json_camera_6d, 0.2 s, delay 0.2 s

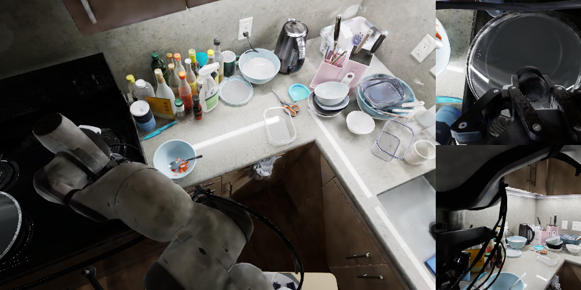R -409 104 892, 0 46 89, -81 51 -27, 34. Camera 1211, 0 -46 -89
{"arm": {"position": [-0.409, 0.104, 0.892], "rotation": [0.582, 0.722, -0.374, -0.813, 0.514, -0.273], "gripper": 0.034}}

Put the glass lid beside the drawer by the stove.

{"arm": {"position": [-0.273, 0.042, 0.911], "rotation": [0.700, 0.633, -0.331, -0.715, 0.623, -0.319], "gripper": 0.000}}
